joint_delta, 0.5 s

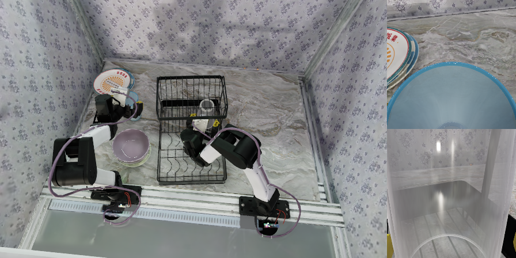R joints 58 125 51 58 74 14, 354 -39 77, 96 -28 -8, -27 -96 2, 90. L joints 7 77 29 22 18 9, 384 312 128, 89 -17 -42, -19 -98 -2, 92. Camera -195 -22 947, 49 3 -87, 9 -100 1

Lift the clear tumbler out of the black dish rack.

R488519518560491453501 L521421475438518511501
